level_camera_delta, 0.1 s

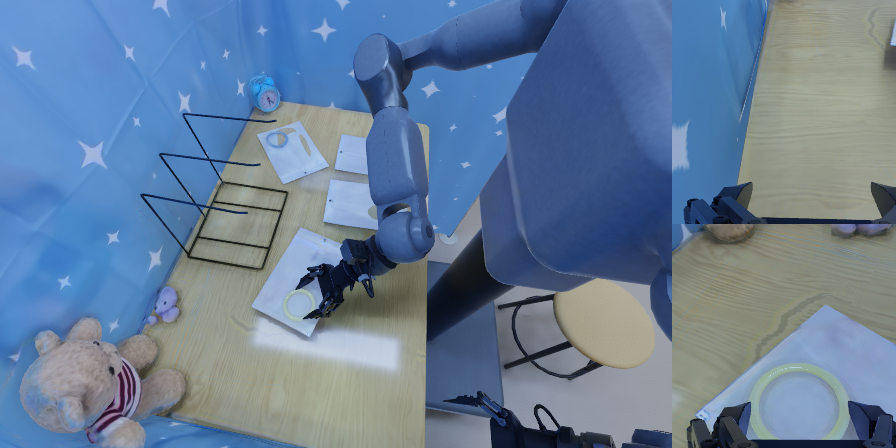R -80 712 200, -67 71 -21, -29 1 96, 73. L 198 661 -44, -75 65 12, 16 0 99, 89. Camera 764, 0 87 50, 100 0 0

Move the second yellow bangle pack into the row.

R486501504501470501495 L500500500500500500501
